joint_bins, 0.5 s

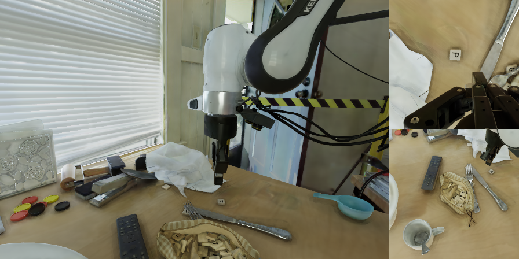R joints -1 22 3 -128 -4 149 -7, 541 19 83, -1 0 -100, -21 98 0, 2. Camera 500 452 313, 23 -95 -23, -97 -24 2

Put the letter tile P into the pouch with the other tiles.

123 137 125 124 127 144 125 121
